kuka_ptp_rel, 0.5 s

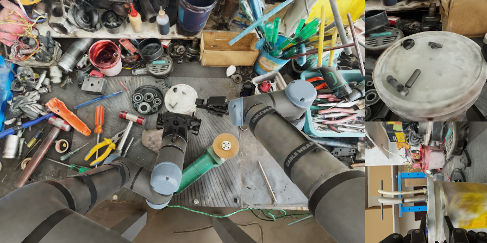R joints -77 -124 -103 -146 205 -102, 553 -66 107, 20 97 -10, -4 -10 -99, 26. L joints -113 -127 -129 38 102 -10, 541 -6 48, 79 -10 -60, -13 -99 0, 85. Camera 305 -19 793, 26 1 -97, 3 -100 0

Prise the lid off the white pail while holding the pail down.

R: PTP_REL {A1 -0.03, A2 0.01, A3 0.06, A4 -0.32, A5 -0.01, A6 -0.24}
R: GRIP(0.5)
L: GRIP(69.5)
